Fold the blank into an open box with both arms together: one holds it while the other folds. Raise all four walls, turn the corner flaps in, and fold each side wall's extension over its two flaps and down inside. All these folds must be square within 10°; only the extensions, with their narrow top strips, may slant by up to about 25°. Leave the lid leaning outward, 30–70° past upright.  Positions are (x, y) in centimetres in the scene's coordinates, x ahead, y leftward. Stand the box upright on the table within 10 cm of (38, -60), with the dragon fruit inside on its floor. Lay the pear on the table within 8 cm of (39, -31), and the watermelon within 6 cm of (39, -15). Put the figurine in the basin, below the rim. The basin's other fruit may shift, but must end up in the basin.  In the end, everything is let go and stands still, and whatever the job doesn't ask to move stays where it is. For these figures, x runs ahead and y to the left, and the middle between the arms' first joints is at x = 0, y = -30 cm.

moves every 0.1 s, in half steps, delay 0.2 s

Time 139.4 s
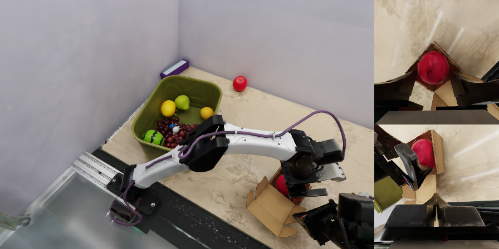C551 R583660292507580560549549428001 L590671319543590499498500400085

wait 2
L502484499
L502468499
L498438501
L496416505500500496500
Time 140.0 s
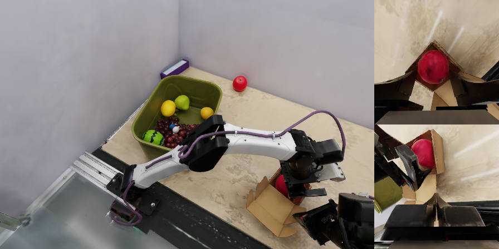C551 R583660292507580560549549428001 L590670319542591499498500400085

L487412505
L470416512501500497500
L461414520501500495500
L455420521500500493500
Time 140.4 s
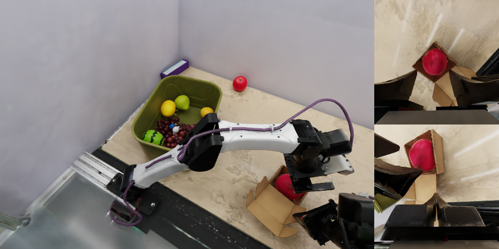C551 R583660292507580560549549428001 L590659320544590499498500400085

L447430533503496494500
L445448541504492495500
L444468543506490499500
L446478551506488499500
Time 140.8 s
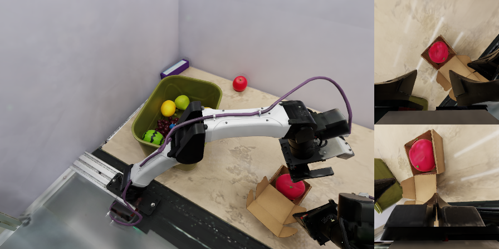C551 R583660292507580560549549428001 L581644325548588501502501400085

L449480557508488498500
L449478559509486495500
R507496500 L450476561509486495500
R513492502 L450472561510486494500
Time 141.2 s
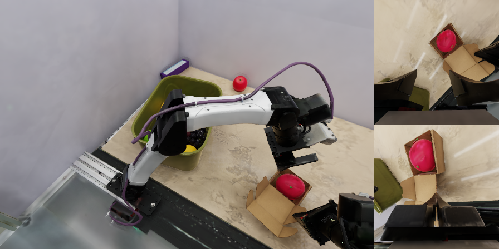C551 R583660292507580560549549428001 L571640332546589506508502400085

R517488502 L450474561510486494500
R530488504 L448478562510486494500
R538490506 L446480563510486497500
R543492510502494496499 L448480562510486497500
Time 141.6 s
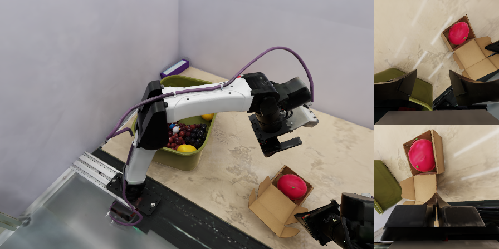C551 R584660291508581559547549427001 L561635341547587513518505402085

R548492512504492495499 L449480564510488497500
R554492513506490494499 L443486562509488499500
R562492515506490494499 L442486561510488501500
R570492518507490492499 L441492562510488501500
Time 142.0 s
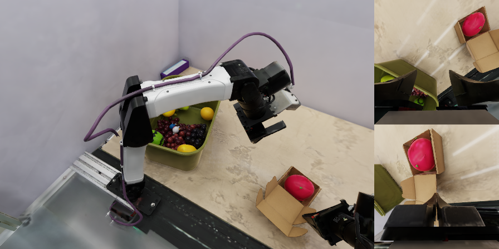C551 R592660291507582557545548425001 L549629351548585521528508404085

R575492519508488491499 L438496561508488502500
R581492521507488489499 L434502561509488504500
R581492521509490488499 L436504565508488502500
R579492522508490486499 L437508564508488502500
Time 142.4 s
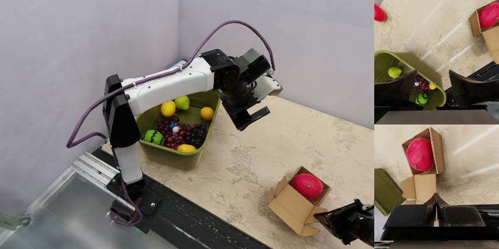C551 R600660292505583556543549424001 L540626360547584527536510407085

R581492521509490483499 L440508564508488502500
R580492519508492482499 L445508566507490500500
R580494519510494481499 L448510567509490499500
R577494518510496481499 L448510567509490499500
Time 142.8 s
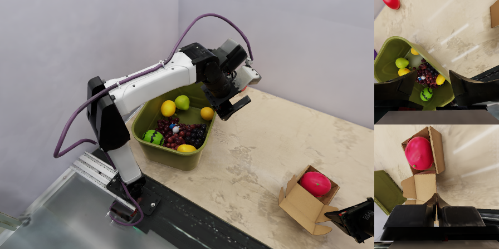C551 R609660293502583556544550425001 L525624370542583535546514412085

R568498514507496480499 L450520566509492499500
R561500514507498480499 L454526565508492498500
R555502512506498478499 L458534563508494498500
R550502511506500478499 L462542563507494496500
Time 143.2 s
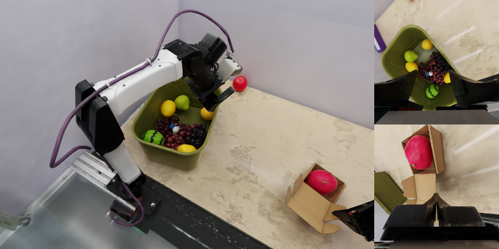C551 R614660294500582557544551426001 L515625379538582542554517417085

R547502510504500479499 L467548563509494495500
R544502509502502480499 L467552563510494494500
R542500508502502480499 L466552566510494494500
R541500507503502482499 L467550567512494493500
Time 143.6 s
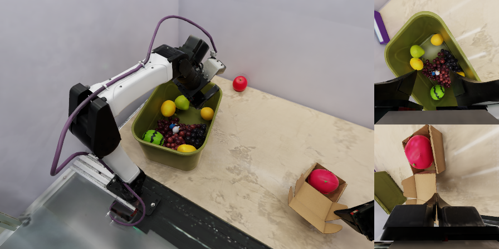C551 R615660294500581558546552428001 L505631386534582546560519423085

R541500507503502482499 L467548572512494493500
R538500506503502482499 L469552571512494493500
R533500506503502485499 L473554570513494495500
R531500505503502485499 L480554566513496495500
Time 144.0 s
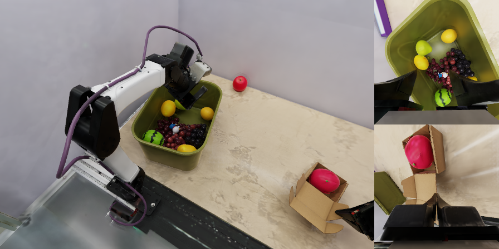C551 R616661294501581558547551428001 L495639394530581551567520428085

R531500505503502485499 L494544554511498496500
R528500505502502487499 L507546549507502496500
R519498505501502490499 L516550544505504497500
R509498504 L516556539501506497500
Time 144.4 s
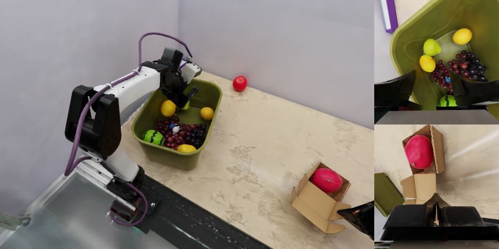C551 R618661295504581558548550428001 L489644401528577557571523434085

L512556532
R495496503 L512548530
R492496502 L515542526
R490496503 L516542523
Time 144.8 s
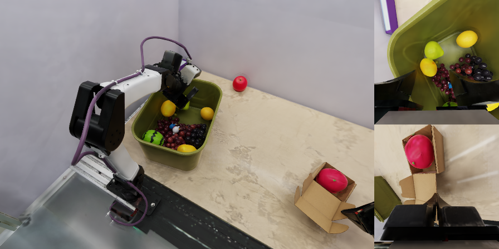C551 R621661295509581558550547427001 L489649405529576558572523434085

R489496501 L513544523
R489496501 L512546521
R489498501 L511544519
R492498502 L511538515
